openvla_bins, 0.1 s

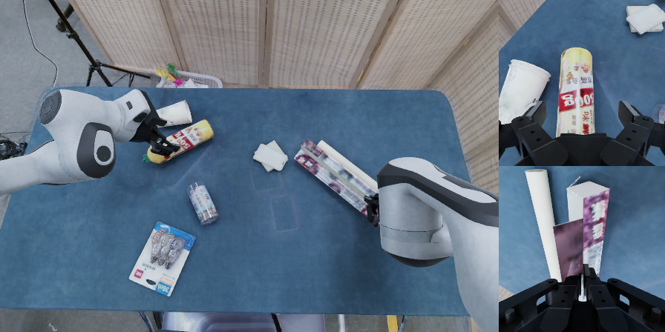R 319 87 796, -19 -8 98, -66 75 -7, 3. L -224 -87 860, 46 7 88, 50 80 -33, 85. Camera 877, 0 -37 -93

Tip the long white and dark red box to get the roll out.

126 131 128 125 125 129 0 128 128 128 128 128 128 255
